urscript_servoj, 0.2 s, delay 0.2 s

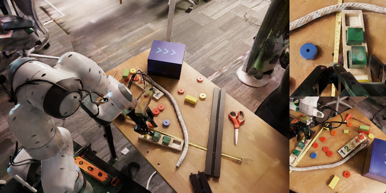R joints -41 -3 40 -154 -72 139 -45, 414 -120 60, 17 -66 -73, -96 -27 2, 43. Camera -150 -483 1135, 51 37 -78, 59 -81 0
servoj([-0.7232, -0.0584, 0.7037, -2.6945, -1.2539, 2.4288, -0.7883])
rq_move(120)

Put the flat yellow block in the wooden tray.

servoj([-0.5688, -0.1169, 0.6550, -2.6169, -0.7544, 2.5434, -1.2671])
rq_move(87)
